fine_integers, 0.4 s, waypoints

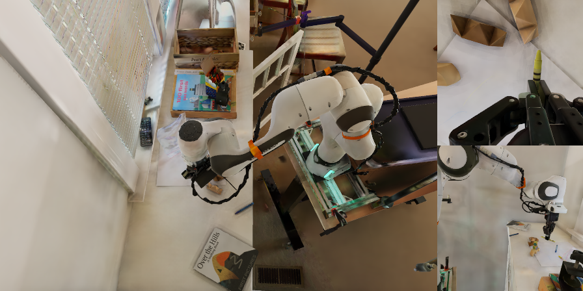R 618 -21 51, 1 -1 -100, 91 41 0, 7. Camera 657 392 1080, -13 -44 -89, -96 29 0
61830,-2077,5083,17028,26282,-38,692

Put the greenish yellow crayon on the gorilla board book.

61247,12323,10280,10621,29538,-10,34
